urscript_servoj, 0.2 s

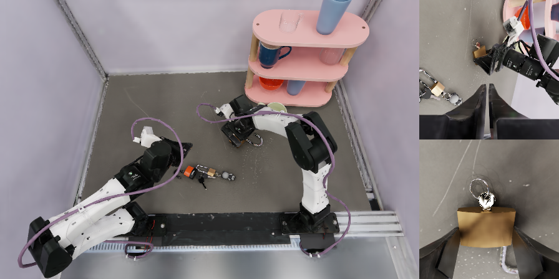R joints 31 114 75 -27 -6 -14, 353 -78 22, 27 29 -92, 73 -69 -1, 66. L joints -45 46 32 -15 -23 -81, 234 117 198, 84 -30 -45, 28 -47 84, 5. Camera -171 15 975, 48 3 -88, -1 -100 -4
servoj([0.5494, 1.9963, 1.3066, -0.4774, -0.1014, -0.2484]) # right
rq_move(70) # right
servoj([-0.7919, 0.7982, 0.5571, -0.2552, -0.4032, -1.4204]) # left
rq_move(240) # left

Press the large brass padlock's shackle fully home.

servoj([0.5504, 1.9353, 1.3929, -0.6243, -0.0775, -0.0501]) # right
rq_move(184) # right
servoj([-0.8935, 0.7831, 0.5713, -0.2983, -0.4721, -1.4712]) # left
rq_move(239) # left
